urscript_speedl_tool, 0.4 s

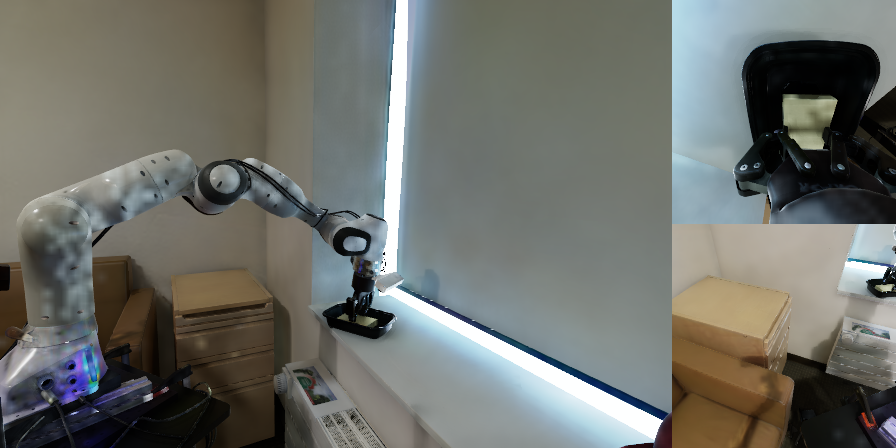R 75 456 1081, -14 99 6, -56 -2 -83, 60. Camera 519, 0 13 99, 100 -2 0

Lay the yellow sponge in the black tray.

speedl(in_tool([0.001, 0.000, 0.001, 0.01, 0.00, 0.00]), a=5)
rq_move(200)
